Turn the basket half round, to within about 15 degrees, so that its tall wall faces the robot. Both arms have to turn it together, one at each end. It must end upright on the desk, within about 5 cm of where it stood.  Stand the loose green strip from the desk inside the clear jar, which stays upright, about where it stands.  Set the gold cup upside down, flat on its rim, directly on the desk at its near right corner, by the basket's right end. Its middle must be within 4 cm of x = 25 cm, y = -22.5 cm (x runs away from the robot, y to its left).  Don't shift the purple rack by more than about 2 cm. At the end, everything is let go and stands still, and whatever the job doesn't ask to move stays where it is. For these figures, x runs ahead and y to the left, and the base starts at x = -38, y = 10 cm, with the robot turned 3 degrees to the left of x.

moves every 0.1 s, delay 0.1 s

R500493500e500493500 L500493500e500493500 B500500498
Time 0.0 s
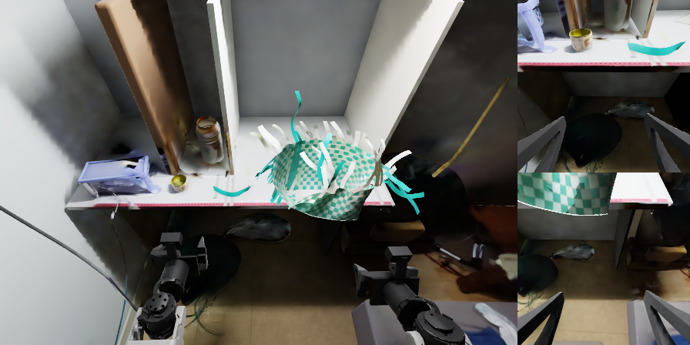C548 R570654304497561580600501502089e570636153 L444656323496537593600501504089e455643165 E500549

R500486499e499485499 L499486499e500486499
R500480499e499479499 L499480499e501479499
R500477499e499477499 L500478499e501477499
R500476500e499477500 L500477499e500477499
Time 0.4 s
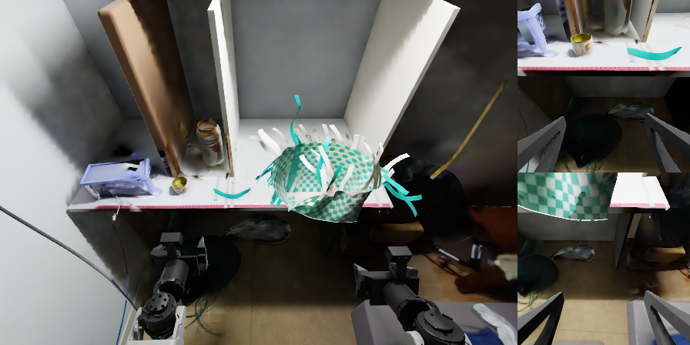C548 R573651304498561580600501502089e573634154 L447653324496537593600501504089e458641166 E500549

R500477500e500477500 L500477499e500477499
R499477500e500477500 L500477499e500477499
R500477500e499477500 L500477499e500477499
R501477500e499477500 L499477499e500476499
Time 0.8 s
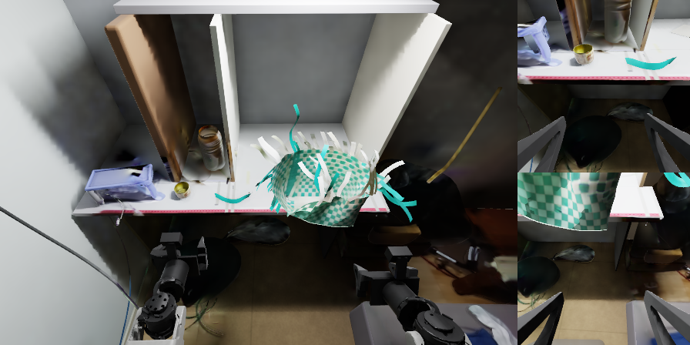C548 R571651306498561580600501502089e570635156 L446653327496537593600501504089e455642168 E500549

R500477500e500476500 L499477500e500477500
R499477500e500476500 L500477500e501477500
R500476500e499477500 L500477500e501477500
R500476500e499477500 L500477500e500477500
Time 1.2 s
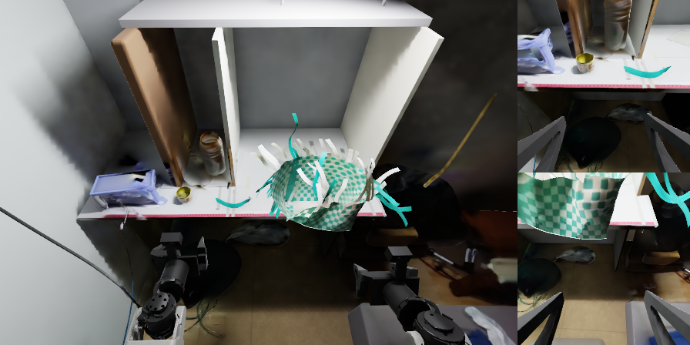C548 R579653303497561580600501502089e579637152 L453655322496537593600501504089e464644164 E500549

R500477500e499477500 L500477500e500477500
R500477500e500477500 L500477500e500477500
R500477500e500477500 L500477499e500477500
R500477500e500477500 L500477499e500477499
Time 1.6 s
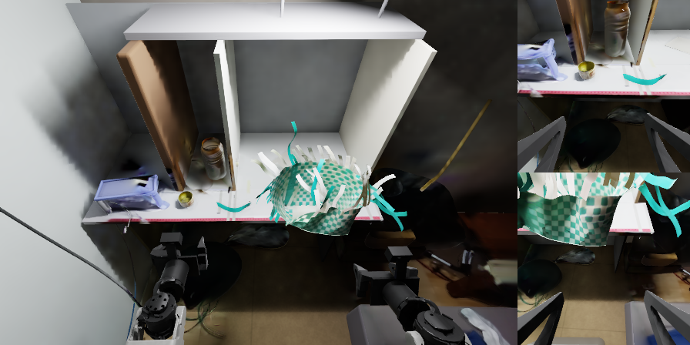C549 R574653305497561579600501503089e574636154 L448655324495537593600501505089e459644165 E500549

R500477500e499476499 L500477500e500477500
R500476500e499476499 L500477500e500477500
R500476500e499477500 L500477500e500477500
R500477500e500477500 L500477500e501477500
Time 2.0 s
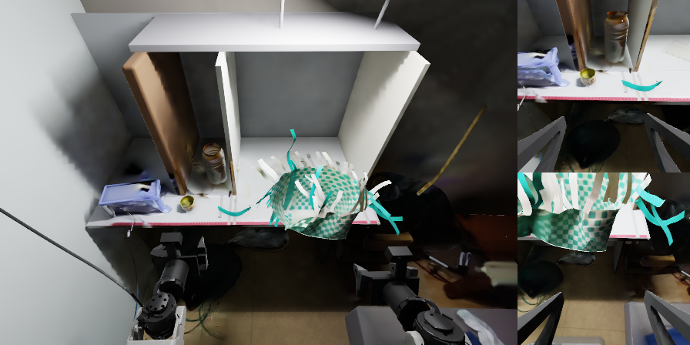C548 R572653307498561580600501502089e571636157 L446654327496537593600501504089e456643169 E500549

R499477500e500477499 L500477500e501477500
R499477499e500477499 L500477500e500477500
R500477500e500477500 L500478499e500477500
R500477500e499477500 L500477500e500477500
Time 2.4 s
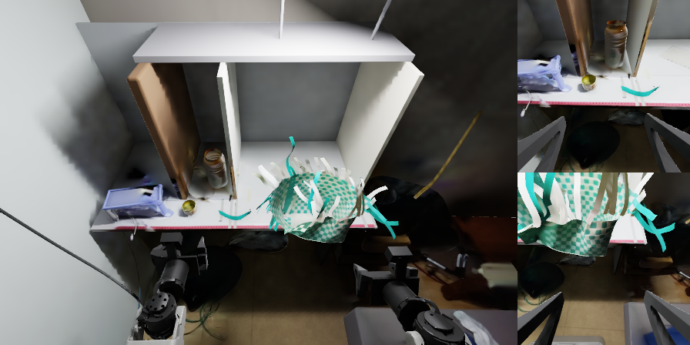C548 R574654305498561580600501502089e573637155 L449655325496537593600501504089e459644167 E500549

R500476500e499477500 L500477500e500477500
R500477500e500476500 L499477500e500477500
R500477500e500477500 L499477499e500477499
R501477500e500477500 L500477500e500477500
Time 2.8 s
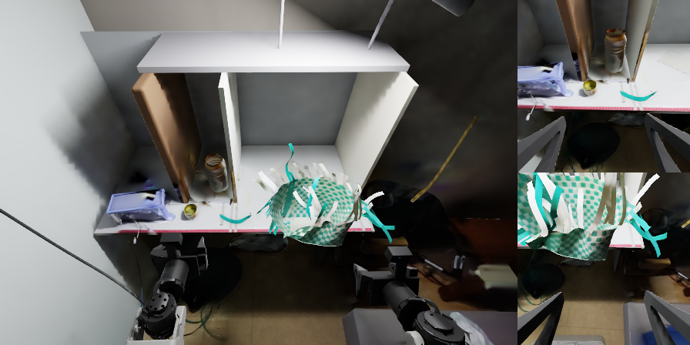C548 R577653306498561580600501502089e577637156 L452655326496537593600501504089e462644167 E500549

R500477500e499477500 L500477500e500477500
R500477500e499476500 L500477500e500477500
R500477500e500476500 L500477500e500477500
R500477500e500477500 L500477500e501477500
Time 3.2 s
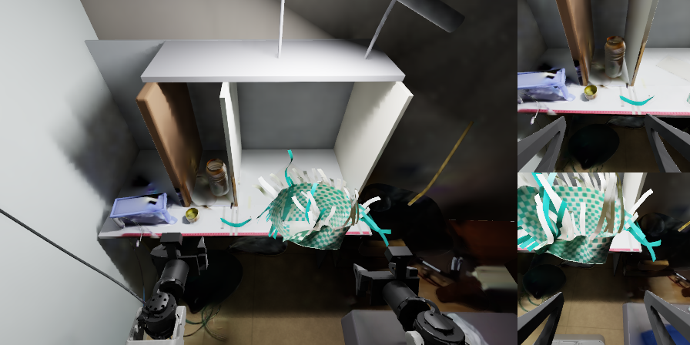C548 R574653307498561580600501502089e573636156 L449655327496537593600501504089e459643169 E500549

R500477500e500477500 L500477499e501477500
R500477500e499477500 L500478499e500477499
R500477500e499477499 L500478500e500477500
R500476499e500476499 L500477500e500477500
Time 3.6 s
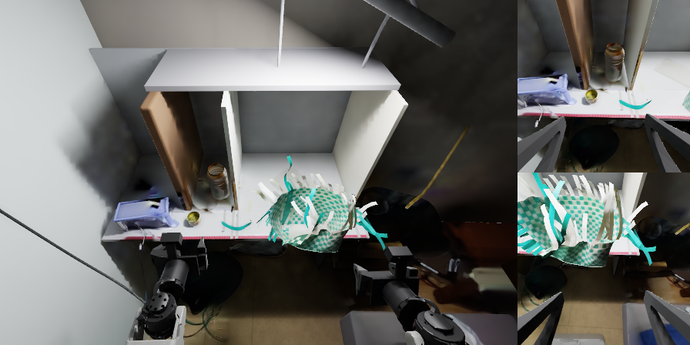C548 R574649309497561579600501503089e575632158 L448651328495537593600501505089e460639169 E500549

R500476499e500476499 L500477500e500477500
R499477500e500477500 L500477500e500477500
R499477500e500477500 L500477500e500477500
R500477500e500477500 L500477500e500477500
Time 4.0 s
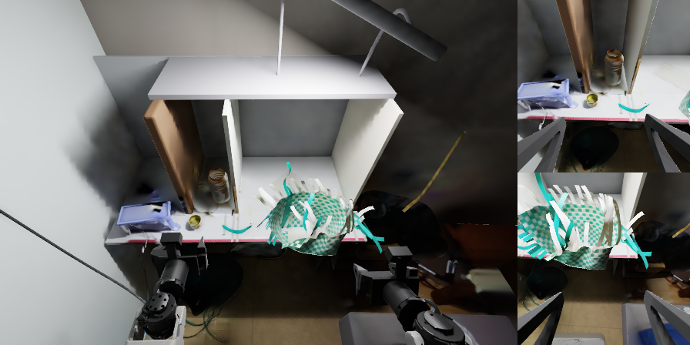C548 R576648303497561579600501503089e577632152 L451650322495537593600501504089e462639164 E500549

R501477500e499477500 L500477500e500477500
R500477500e499477500 L500477500e500477500
R500477500e500477500 L500477499e500476499
R500477500e500477500 L500477500e500476500
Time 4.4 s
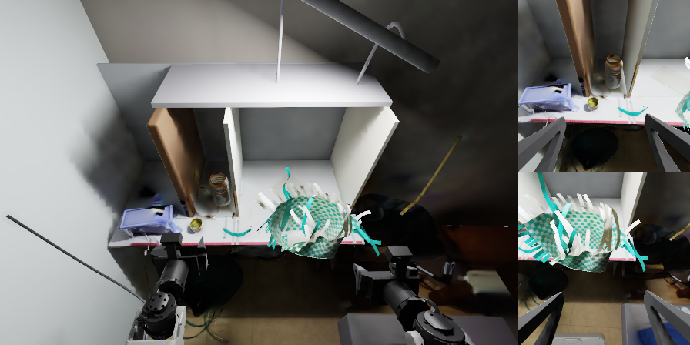C549 R575652310498561580600501502089e574635160 L450654331496537593600501504089e460642172 E500549

R500477500e500477500 L500477500e500477500
R500481500e499482500 L500481500e500482500
R500489500e499489500 L500489500e500489500
R500495500e500494500 L500496500e501494500
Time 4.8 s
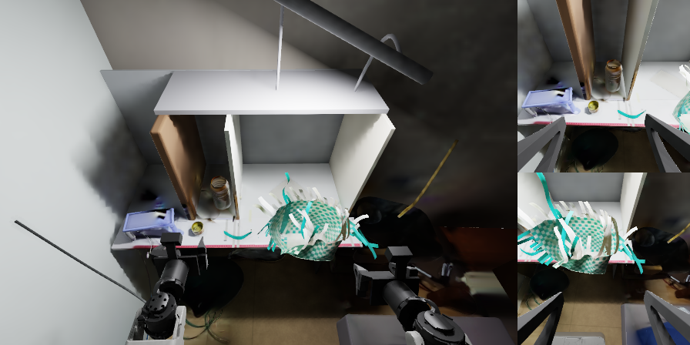C548 R573653305498560580600501502089e572637154 L447656325496537593600501504089e457644166 E500549

R500498500e500495499 L500498500e501495500
Re499495499 Le500496500
R499498500e499495499 Le500496500
R499498499
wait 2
R500498500 L500498500
R500498500 L500498500
R500498500 L500498500
R500498500 L500498500
R500498500 L499498500
R500498500 L500498500
R501498500 L500498500
R500498500 L500498500
R500497500 L500498500
R500498500 L500498500
R500498500 L500498500
R500498500 L500498500
R500498500 L500498500
R500498500 L500498500
R500498500 L500498500
R500498500 L500498500
R500498500 L500498500
R500498500 L500498500
R500498500 L500498500
R500498500 L500498500
R500498500 L500498500
R500498500 L500497500
R500498500 L500497500 B502501494
R500498500 L500498500 B504503488
R500498500 B505504484
R500498501 L500498500 B507506482
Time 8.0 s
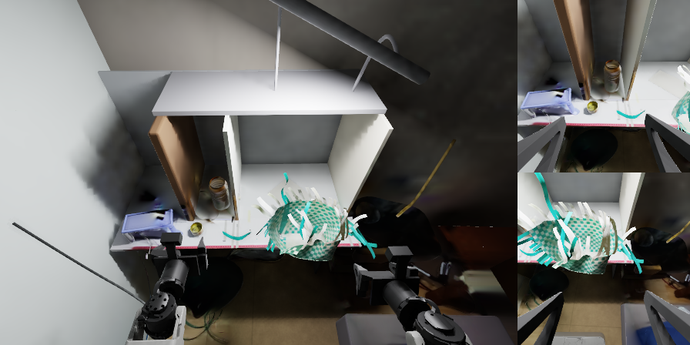C548 R573654304499560580600501501089e571637154 L448656325497538593600501503089e457644167 E500549

R500498500 L500498500 B507506481
L500498500 B508506481
L500498500 B508506481
R500498501 L500498500 B508507482
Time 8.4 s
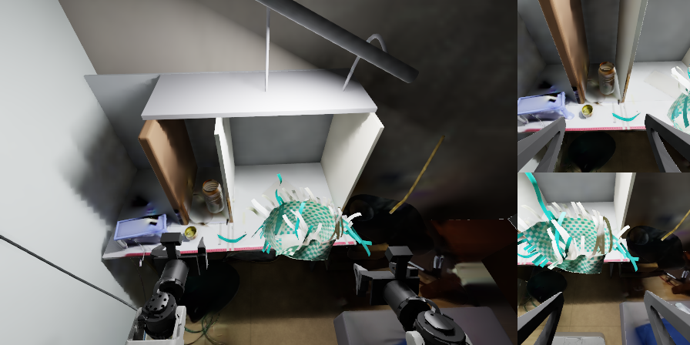C548 R574653306498560580600501502089e573637156 L449655327496538593600501503089e458644168 E500549

R500498500 L500498500 B508507482
R500498500 L500498500 B508507482
R500498500 L500498500 B508507481
R500498500 L500498500 B508506481
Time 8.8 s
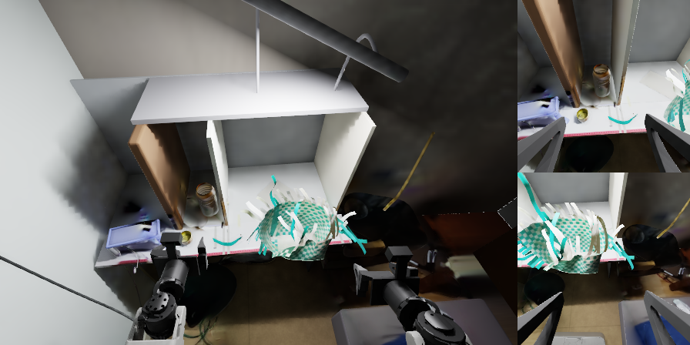C549 R576654306498560580600501502089e575637155 L451656326496538593600501503089e460645168 E500549

R500498500 L500498500 B508506481
R500498500 L500498500 B508506482
R500498500 L500498500 B508507482
R500498500 L500498500 B508507482
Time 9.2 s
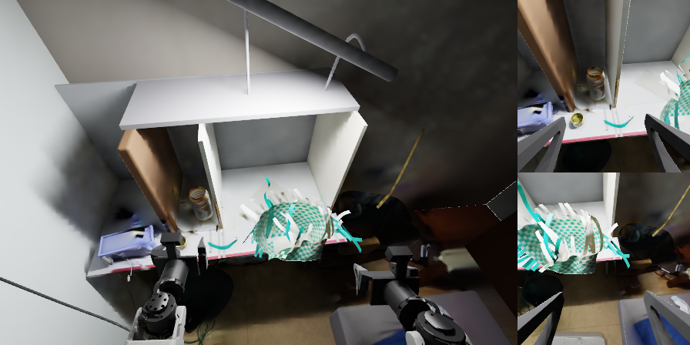C548 R578655307499560580600501501089e575639157 L453657329497538593600501503089e461646170 E500549

R500498500 L500498500 B508507481
R500498500 L500498500 B508506481
R500498500 L500498500 B508506481
R500498500 L500498500 B508506481
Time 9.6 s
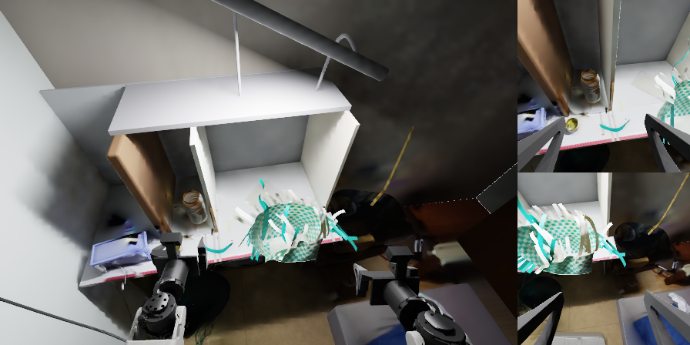C548 R576653308498560580600501502089e575637158 L450656328496538593600501504089e460644170 E500549

R500498500 L500498500 B508507482
R500498500 L500498500 B508507482
L500498500 B508507482
R500498500 L500498500 B508507482
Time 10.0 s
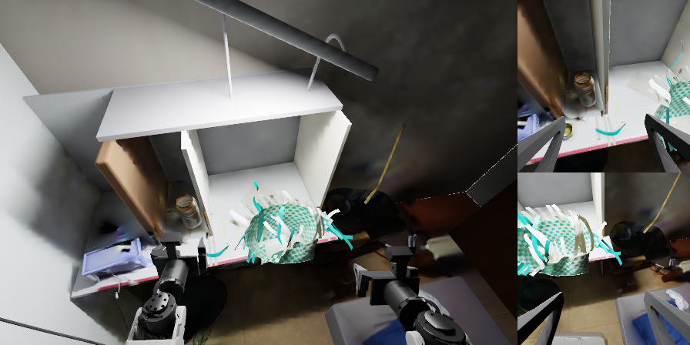C548 R575655305498560580600501501089e574639155 L450658326497538593600501503089e459646167 E500549

R500498500 L500498500 B508507481
R500498500 L500498500 B508507481
R500498500 L500498500 B508507481
L500498500 B508506482
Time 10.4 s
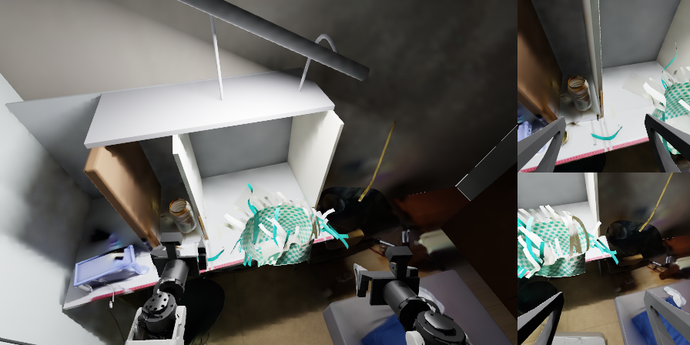C548 R575655305498560580600501502089e574639155 L450658325496538593600501504089e460646167 E500549

R500498500 L500498500 B508506482
R500498500 L500498500 B508506482
R500498500 L500498500 B508507482
R500498500 L500498500 B508507481
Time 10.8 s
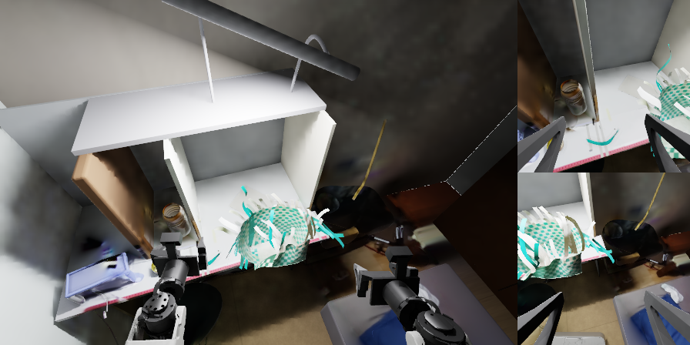C548 R574654306497561580600501503089e574638155 L448656325495538593600501504089e460645167 E500549

R500498500 L500498500 B508507481
R500498500 L500498500 B508507481
R500498500 L500498500 B508507481
R500498500 L500498500 B508507482
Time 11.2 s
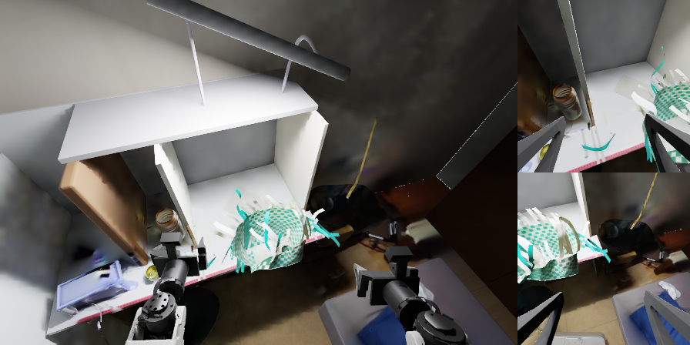C548 R573650304498561580600501502089e572633153 L448652324496538593600501504089e458640165 E500549

R500498500 L500498500 B508507482
R500498500 L500498500 B507507482
R500498500 L500498500 B507507481
R500498500 L500498500 B507506481
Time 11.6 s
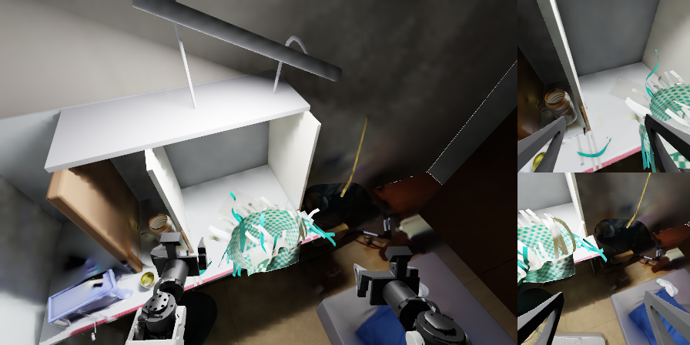C548 R574654307498561580600501501089e573638157 L449657328497538593600501503089e458645169 E500549

L500498500 B506505487
L500498500 B504504493
R500498500 L500498500
R500498500 L500498500
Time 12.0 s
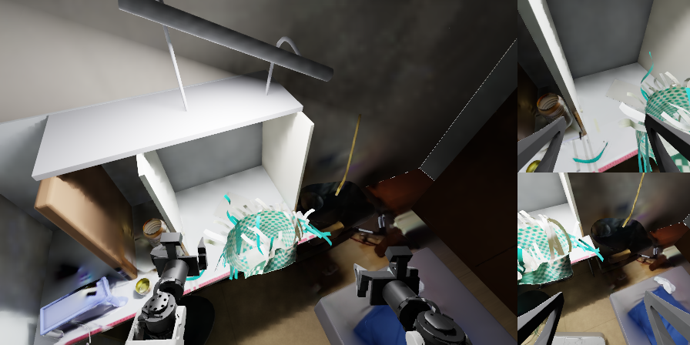C548 R575653306498561580600501502089e575636156 L450655326496538593600501504089e460643168 E500549

R500498500 L500498500
R500498500 L500498500
R496501505499492499460 L502500501497501500460
R491505509498484498460 L505502502494502501460
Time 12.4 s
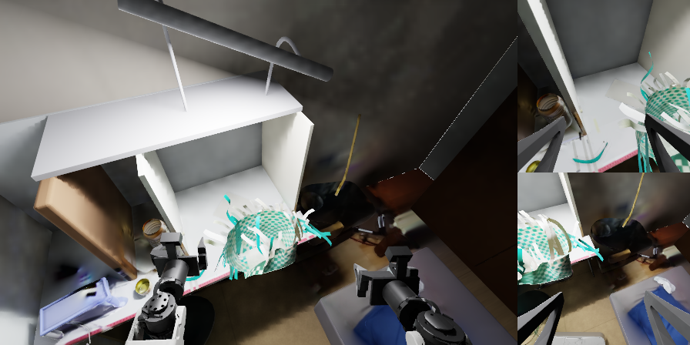C548 R574653306495561579600501505074e579637157 L450656326496540592600501504074e460644168 E500549

R492507513498480496475 L505502503494503501475
R493507514498480495495 L506500504495503501500
R492507514498480496500e566496528 L505501504494503501500
R491507514498479496500e566493532 L507502504493503501500
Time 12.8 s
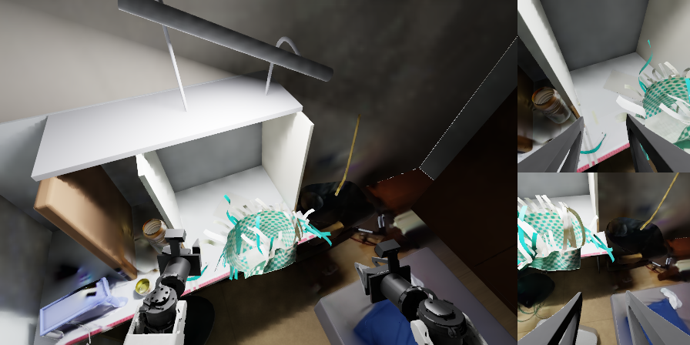C548 R571656310478564574595498530048e598637164 L452658326499548588600502500048e458645171 E500549

R491507515498478496500e566490536 L507502504493503501500
R492508516498477496500e565488541 L506501504494503501500
R492507516499477496500e563485545 L505502504494503501500
R493508516499477495500e560483548 L505503504494503501500
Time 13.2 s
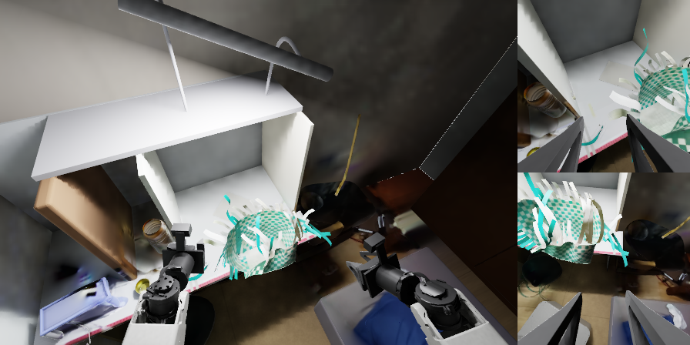C548 R566660314462567564584497553048e618634177 L454660328502556583600502496048e456646175 E500549

R493508516498476495500e556481551 L506502504494503501500
R493508517498476495500e551480554 L506503503493503501500
R495506519499478495500e544480555 L506504503493503501500
R496505519499479495500e537481553 L505504504493503501500e486501515
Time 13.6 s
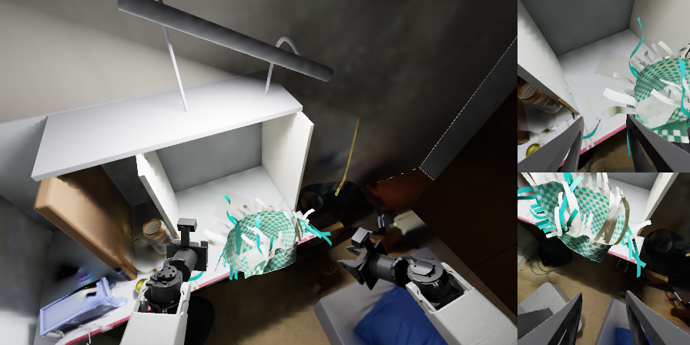C548 R562664318449570550567496574048e633630191 L457661328504563578600503493048e452647179 E500549

R497504518499480496500 L505503504493503501500e449494517
R496503518500480496500 L504503504494503501500
R496504519500481496500 L502505503492504502500e403478531
R496503519499480496500 L501507503490504503500e399472540
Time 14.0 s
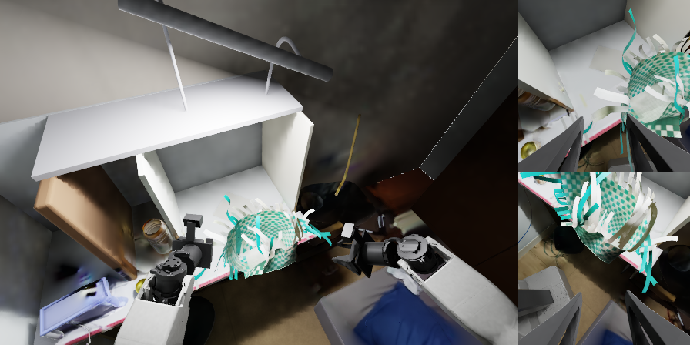C548 R557669322440574530541497591048e643625211 L460663330507568572599501489048e438646186 E500549

R495504519499480496500e505491545 L503508503489505503500e404470546
R495503519500481497500e501493544 L502509503488505504500e411468549
R497500517500486497500e499494534 L498507502490503504500e425469543
R497501517500485497500e497495534 L497507502490503504500e439472541
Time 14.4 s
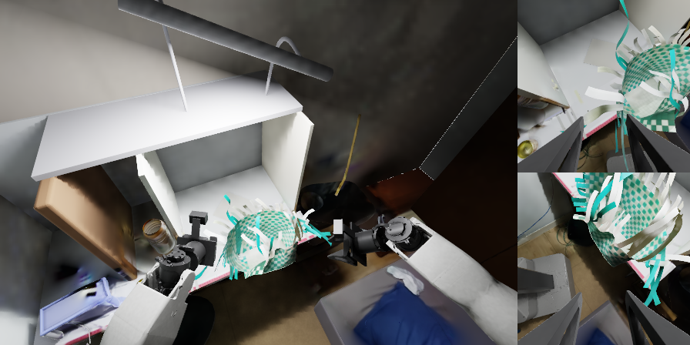C548 R555672326437577513519499598048e643623226 L463665330510574566599500485048e418641195 E500549

R495502517500483498500 L497507503490504504500e447473541
R493503518499482497500 L498505505491504504500e456475541
R491502519499482497500 L497501508492503503500e466478538
R489501519500481498500 L497499509494502503500
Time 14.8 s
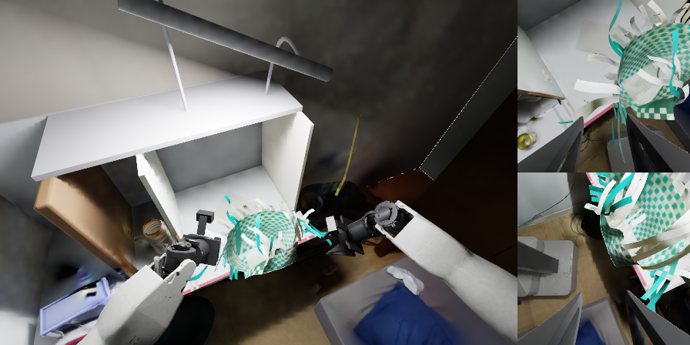C548 R553675330440580494493502600048e640622239 L465669330512583555598499480048e403634208 E500549

R489501519500482499500 L499500508495502502500
R489502518499482498500 L504502505494503501500e481482530
R489503517499482498500 L504503504493503501500e480479531
R488503518499482498500 L496499509495502503500
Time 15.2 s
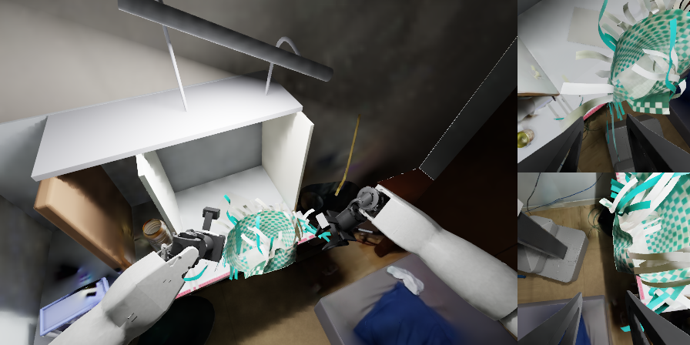C548 R550679335446581476466505594048e632623254 L469672329514589544597497476048e397629219 E500549

R488503517499481498500 L495496513496501503500
R487503517499481498500 L501500507495502501500e489483527
R487502516499482498500e476487539 L504503504495502501500e489483525
R486504516499482498500e476484540 L498500510496501502500
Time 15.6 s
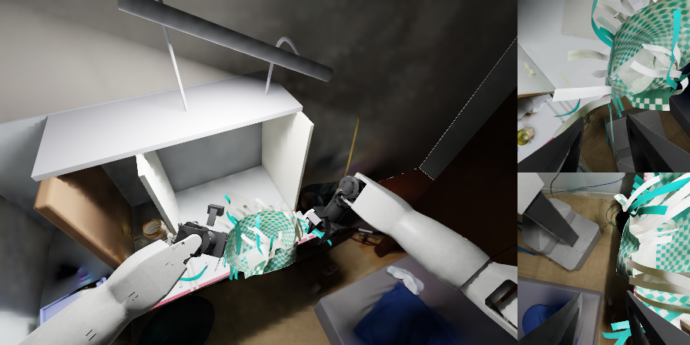C548 R546682339456582463445509583048e623622266 L469673331513591539596497474048e393624228 E500549

R489504518499481498500 L499499512496501502500
R487510522499482498500 L508505516494503501500e498484537
R482515518499483499500e461487536 L514511519492504501500e500479549
R484512509499489499500e477485527 L508506521494502501500e499479543
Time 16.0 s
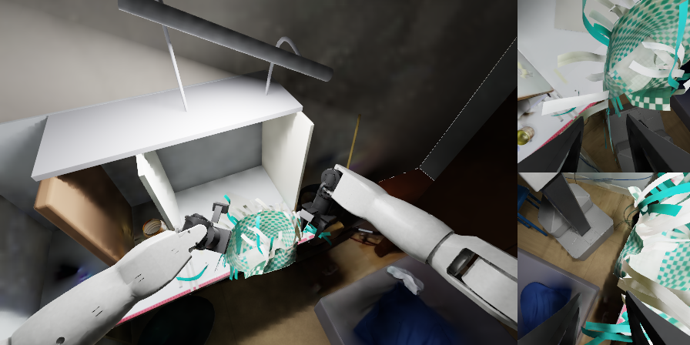C548 R543689345473582449424514563048e611618279 L472677334513595530595496470048e392620238 E500549

R490507508500496500500 L506503527497500501500e502482539
R496506509 L506502528e505486533
R499510506 L506502525
R497508503e496489510 L506500519
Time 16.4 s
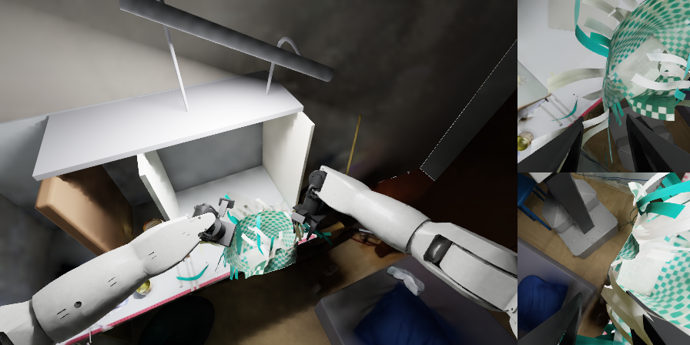C548 R539693346474581448422514561048e605616285 L473679341511596527595497470048e392616249 E500549

R495507501e498487511 L508501511e501488518
R497501505 L506502507e497483519
R497497508 L502499510
R497501504 L496493518
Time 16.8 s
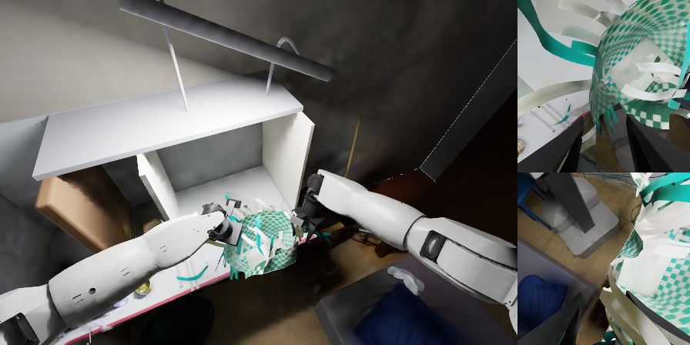C548 R539696347475582448422514561048e604614288 L478682343514596525595495469048e394613256 E500549

R496503502e497491507 L498497513e498485515
R496504501e497490508 L502501507e497482517
R499501502 L502500504
R498495506 L497492510
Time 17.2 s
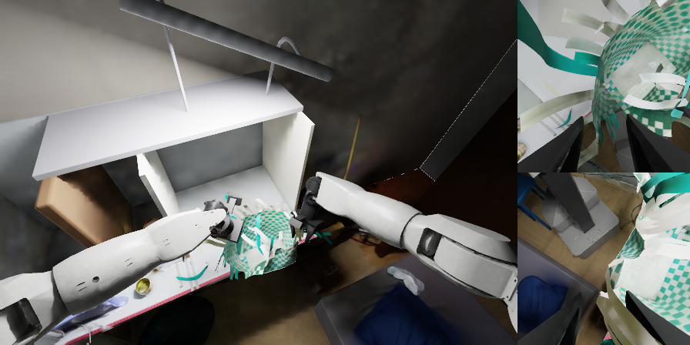C548 R538700346475581447422515560048e603613289 L479684345513596525595496469048e393610260 E500549

R498495504 L496493507e498492505
R498497501 L497498502e498493503
R498497500 L497499501
R499498500 L498498501
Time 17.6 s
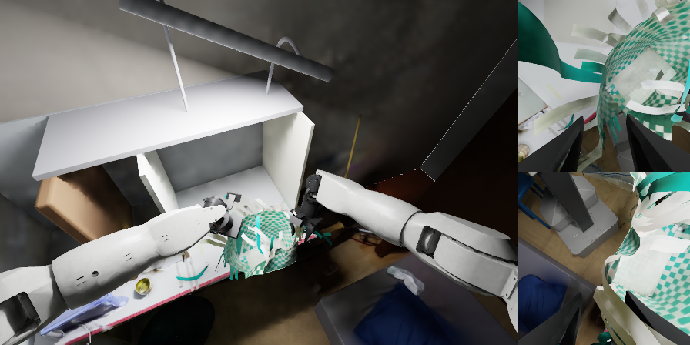C548 R538699347475581448422514560048e602612290 L478682347512596527595496470048e393608262 E500549

R499498500 L499498500
R499498500 L499498501
R499498500
R500498500
R500498500 L500498500
R500498500 L500498500
R500498500 L500498500
R500498500 L500498500
R500498500 L500498500
R500498500 L501498500
R500498500
R500498500
R500498500
R500498500
R500498500
R500498500
R500498500
R500498500
R500498500 L500498500
R500498500
R500504499500499500500 L499503500
R500509499 L498508501
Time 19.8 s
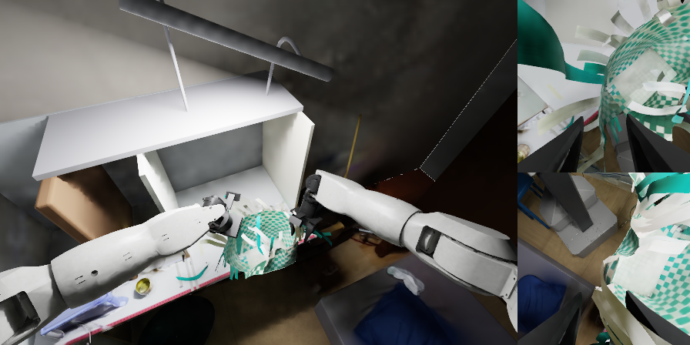C548 R538699347474581448421514560048e602612290 L478682348512595527595496470048e393608262 E500549

R500514497 L499514501e500491508
R499515496500499499500 L500515501e501489511
R500515493e494498502 L500509504
R500509494e498495503 L500497510
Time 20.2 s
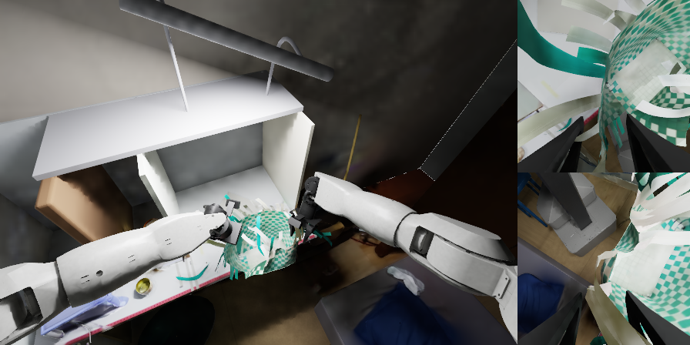C548 R537705347475582448421514560048e599613290 L476690347512596526596496471048e393606264 E500549

R500504499 L502500505
R501502503 L503504501e501490510
R500503501 L503506501e501488511
R499505498 L502502504
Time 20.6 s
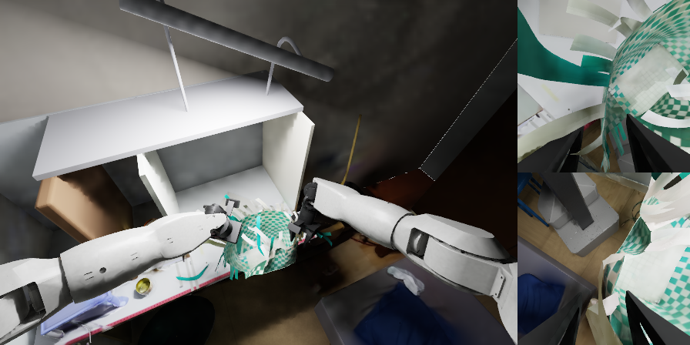C548 R538707346476582448421514559048e598613290 L477692347512596526595497470048e393605265 E500549

R500506498 L501497510
R500506498 L502502504
R500505497 L503502502
R500502497 L503499501e501492507
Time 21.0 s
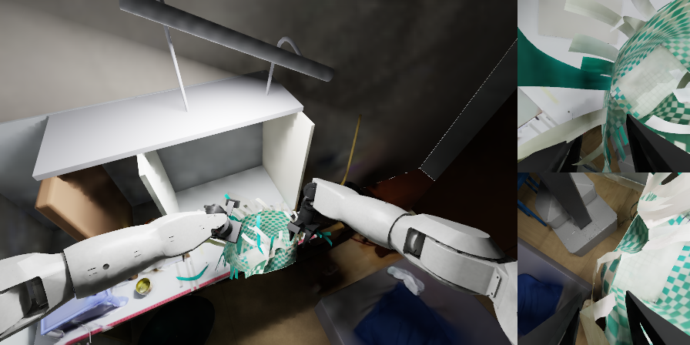C548 R537709346475582448421514560048e597614290 L476694349512596527596497471048e394604267 E500549

R501501498e502495502 L503498500e500492506
Re502494503 L501495502
R502498500 L501492505
R501496502 L501495502
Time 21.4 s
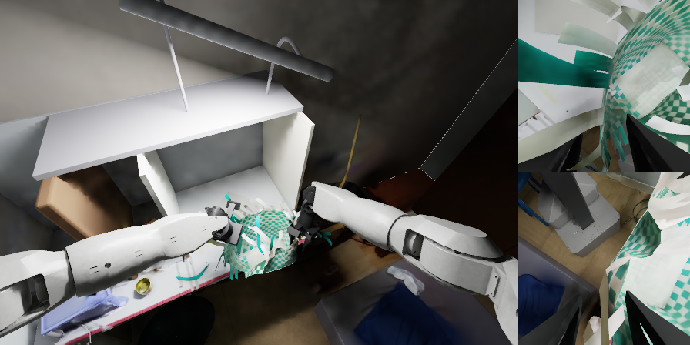C548 R537711344476582448421515559048e597614290 L477694349512596527596496471048e394603268 E500549

R501497500
hold
hold
hold
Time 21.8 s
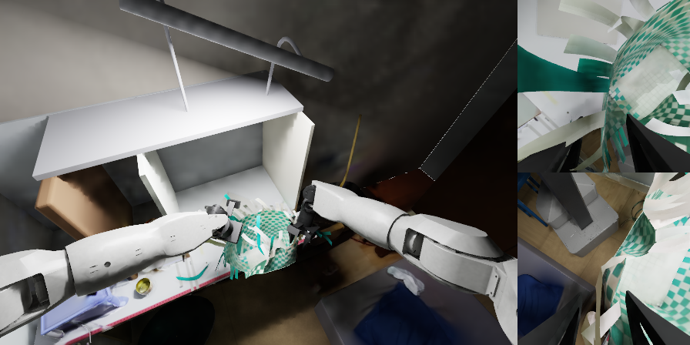C548 R537710345475582448421514559048e597613290 L477694349512596527596496471048e394603268 E500549

hold
R500498500500500500460 L500498500500500500460
R500499500500500500460 L500499500500500500460
R500498500500500500467 L500498500500500500467
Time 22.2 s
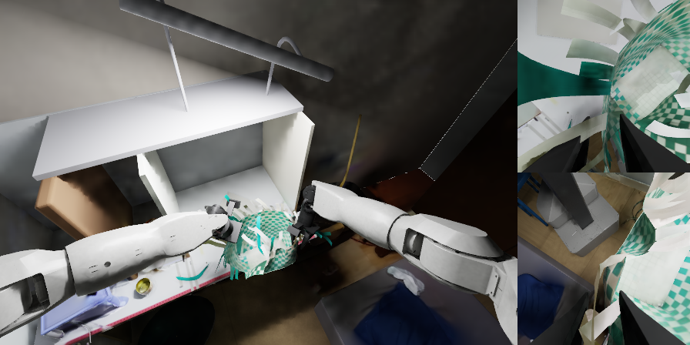C548 R537711345476582448421514559024e597613290 L477694349512596527596496471023e394603268 E500549

R500498500500500500487 L500498500500500501488
R500498499500500500488 L498498502501499501493
R499498499500500500488 L497498503501499501494
R499498499 L498498503501499501494
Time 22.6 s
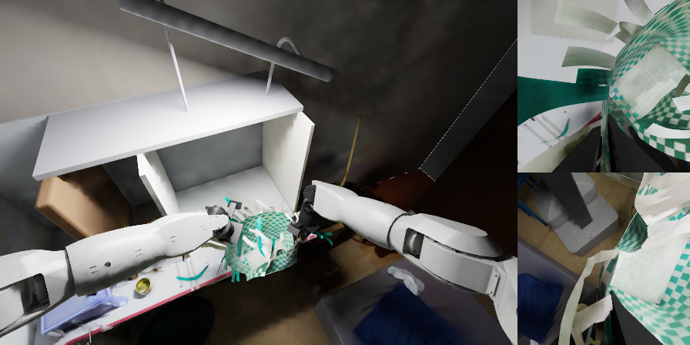C548 R538711346476582448421514560013e597613291 L478694348513596526595495470007e394603268 E500549

R499498499 L498498502
R499498499 L498498502
R499498500 L498498502
R499498500 L498499501
R499498500 L498498501
L499498501
R500498500 L499498501
L499498501
R500498500 L499498501
R500498500 L500498501
R500498500
R500498500 L499498501
R500498500 L499498501
R500498500
R500498500 L500498501
R500498500 L499498501
R500498500 L499498501
R500498500 L499498501
R500498500 L499498501
R500498500
R500498500 L499498501
R500498500
R500498500
R500498500
R500498500
R502487497500502500490 L502488502500502500494
R503477494500504500490 L505477504500504500494
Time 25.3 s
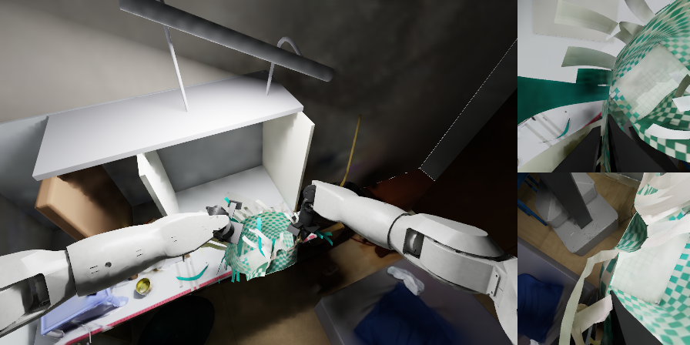C548 R538710345476582449422514560013e599613290 L478694348512596526595496470007e394602269 E500549

R509481485500511501490 L516479510500512499494
R513489481501516501490 L524486517501517498494
R515495477500519501490 L525493518500519499494e516483529
R516500471499519501490 L530497514499519499494e519483531
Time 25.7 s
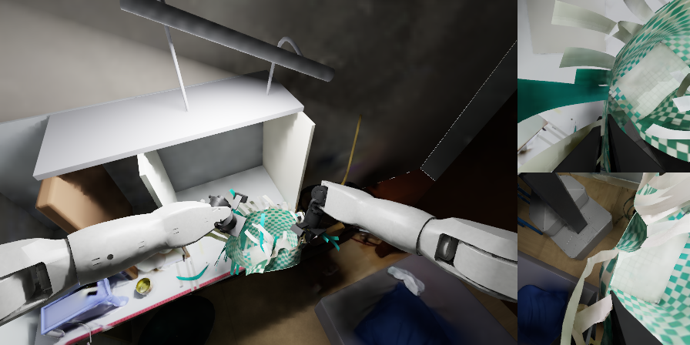C548 R541704341468583454433514572013e613611285 L482689352516596525589497454007e396599274 E500549

R511499474500520501490 L528495516500520500494
R507496479500520501490 L526492519500520500494
R505496480500519500490 L526491518500519499494
R502497480500519500490 L525492517500519500494
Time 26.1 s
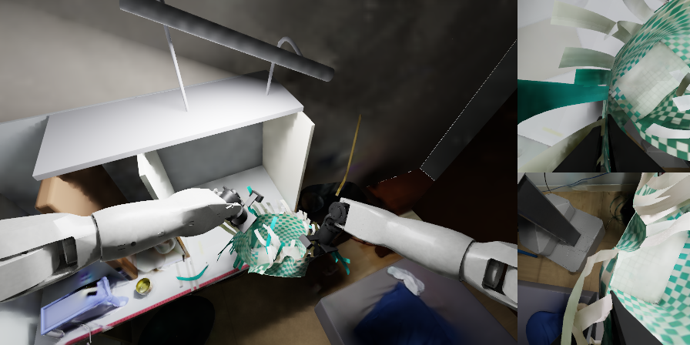C548 R546705329455583466458514590013e630612272 L493690358524596518570496429006e404594285 E500549

R497497481500519500490 L524493515500519500494
R494498481500519500490 L524494513499519500494e524494518
R489498483500519501490 L522494513499519500494e523499514
R487498484500518500490 L520496512498518500494
